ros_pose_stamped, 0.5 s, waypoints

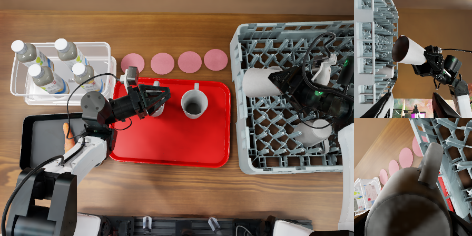R 393 -245 240, 53 50 -68, -29 -64 -71, 67. L 371 53 222, 36 -93 -1, 3 0 100, 37. Camera 145 5 880, 23 2 -97, 2 -100 -2
right_pose: {position: {x: 0.3935, y: -0.2446, z: 0.2396}, orientation: {x: -0.883, y: 0.247, z: -0.205, w: 0.343}}
right_gripper: {position: 0.0671}
left_pose: {position: {x: 0.3705, y: 0.0534, z: 0.2217}, orientation: {x: 0.697, y: 0.139, z: 0.117, w: 0.694}}
left_gripper: {position: 0.0371}

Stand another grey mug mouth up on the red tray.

right_pose: {position: {x: 0.3703, y: -0.1287, z: 0.2576}, orientation: {x: -0.735, y: 0.187, z: -0.145, w: 0.635}}
right_gripper: {position: 0.0267}
left_pose: {position: {x: 0.3696, y: 0.0530, z: 0.2222}, orientation: {x: 0.697, y: 0.136, z: 0.115, w: 0.695}}
left_gripper: {position: 0.0380}
